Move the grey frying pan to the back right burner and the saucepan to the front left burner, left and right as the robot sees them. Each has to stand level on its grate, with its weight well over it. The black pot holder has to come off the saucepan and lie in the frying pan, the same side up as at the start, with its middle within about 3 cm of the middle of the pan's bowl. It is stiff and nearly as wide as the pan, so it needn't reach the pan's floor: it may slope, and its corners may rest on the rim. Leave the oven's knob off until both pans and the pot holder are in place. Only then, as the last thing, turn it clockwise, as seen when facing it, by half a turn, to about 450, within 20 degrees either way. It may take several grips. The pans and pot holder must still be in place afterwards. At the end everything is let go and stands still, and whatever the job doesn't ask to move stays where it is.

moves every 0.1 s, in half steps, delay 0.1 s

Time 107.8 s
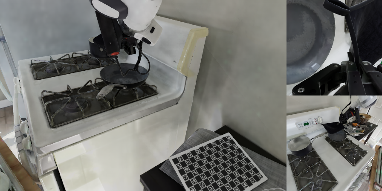C533 R483557427476562575470422555005e415454323

R544554436
R535562450
R525578467496496500495
R518582482
R513578493
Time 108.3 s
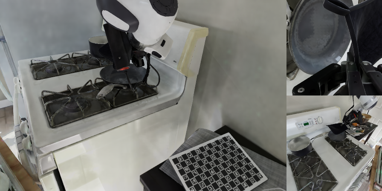C533 R489566417476563574469423555005e419456325

R514564499
R514552501
R516542502
R516534502
R516528502
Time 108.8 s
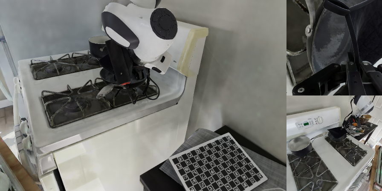C533 R489576417475563573468423555005e424458329

R516520502
R514518503
R514520503
R512520501
R512520501
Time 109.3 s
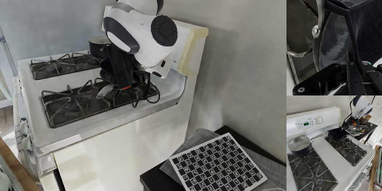C533 R490579417475563573468423555004e425459331

R512520501
R512514503
R512510503
R512506503
R512504503
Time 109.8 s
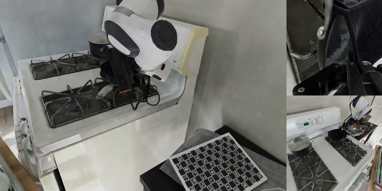C533 R490581417475563573468423555004e427460332

R510504503498500500514
R510504501498500500514
R506504499498500500513
R504504500498500502505
hold
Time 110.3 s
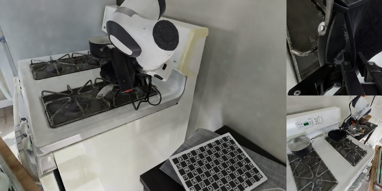C533 R492582417475563573468423556018e427460333

hold
hold
R496498498
R496498498
R496498498
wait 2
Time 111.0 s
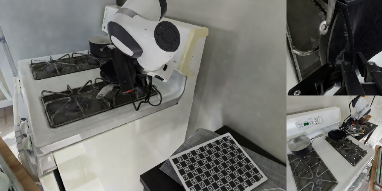C533 R492582417474563573469423556018e428460333

hold
hold
hold
R504482482
R513466463
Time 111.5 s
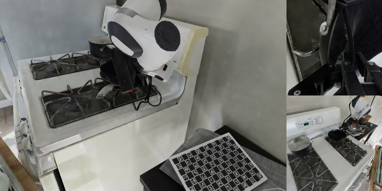C533 R492582417474564573469423556018e427460332

R513444449502498498500
R513428443502498496500
R493420465503484488500
R471420489502472482500
R451426513500462478500
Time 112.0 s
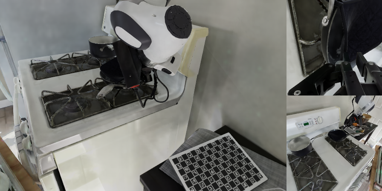C533 R494572410472565570462425554018e424458328

R442430528500458476500
R441438540499454472500
R444446547499454472500
R447456551501452472524
R449466555501452472524
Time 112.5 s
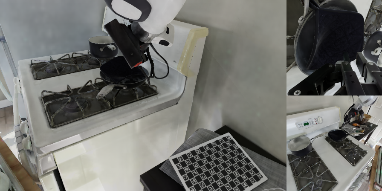C533 R484560416464571560438434542020e417455324

R451476559501450470522
R454484565501448470513
R454490571503448470500
R457496574503448472500
R461504578503448472500
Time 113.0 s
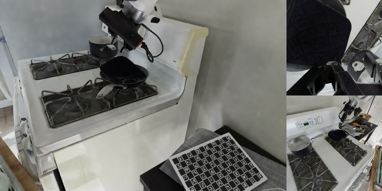C533 R474555427461579548419446522042e415455326

R466510582501448472500
R468514583501448470500
R468514587501448470500
R468512589501448472500
R468512591503448472500
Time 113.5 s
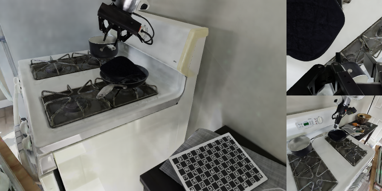C533 R465556440462586534408461496042e416457333

R468510591503448472500
R468512591503448472500
R469510593503448472500
R467510596503448472500
R467510596504446474500
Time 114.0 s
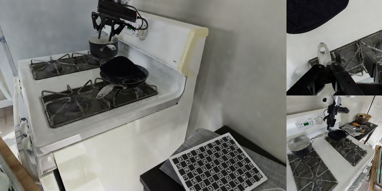C533 R457556454469593522408477470042e416460342

R467510596504446474500
R465508596502446476500
R465508596502446476500
R463508594500446476500
R461508594500446478500
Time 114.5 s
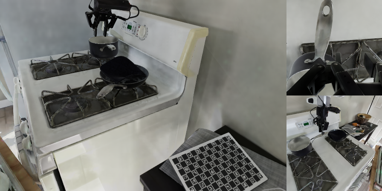C533 R449556468481597513418492444042e416465351

R461510592500444478500
R461512592500444478500
R462518588498448480500
R467520579498452482500
R472522569499458486500
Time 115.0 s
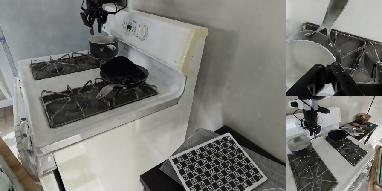C533 R442558482495600508437503423042e415471361

R485518550499470492500
R488518541499474494500
R489516535500476496500
R487514531500476496500
R485514530500478498500
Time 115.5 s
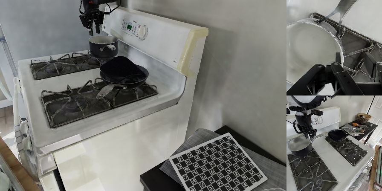C533 R440561488501600506447506415042e413476367

R483514530500478498500
R485516528500478498500
R485516528500480498500
R484514526500482500500
R488512521500484502500
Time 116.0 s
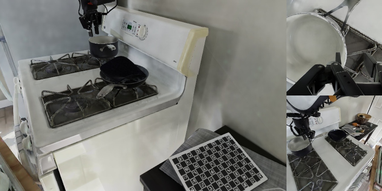C533 R438563490504600506453507412042e413478369

R490508517500486502500
R493506515500488504500
R493504513500490504500
R493504513500490504500
R493504511500490504500
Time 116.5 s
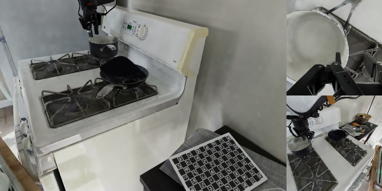C533 R438563491505600506456508411042e413479370

R493504511500492504500
R495504507500494504500
R498502504
hold
hold
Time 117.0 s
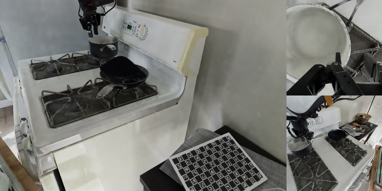C533 R437564493504600506459507409042e413480371

hold
R494498499
R494500499
R496500498
hold
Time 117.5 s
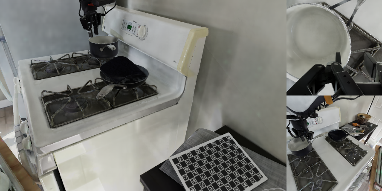C533 R437564493503600506459507409042e414480371

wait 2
R501526494
R501552490500498500500
R503576492
R506590497
R506582503
R507568505
